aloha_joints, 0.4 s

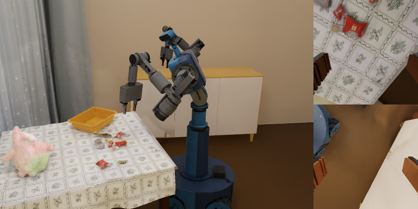R joints 74 -2 -113 107 126 -11, 305 -487 246, 11 1 -99, 60 -80 6, 68. L joints -67 4 -115 -108 116 -2, 389 501 211, 12 -3 -99, -54 -84 -4, 68. Base. Head 35 43. Camera 18 2032 818, 13 -93 -34, -99 -14 0
[-1.165, 0.078, -2.011, -1.885, 2.024, -0.029, 1.00, 1.287, -0.039, -1.971, 1.861, 2.191, -0.188, 1.00, 0.000, 0.000, 0.000, 0.614, 0.742]

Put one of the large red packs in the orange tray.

[-1.049, 0.099, -1.972, -1.831, 1.949, -0.266, 1.00, 1.287, -0.039, -1.971, 1.861, 2.191, -0.188, 1.00, 0.000, 0.000, 0.001, 0.613, 0.742]
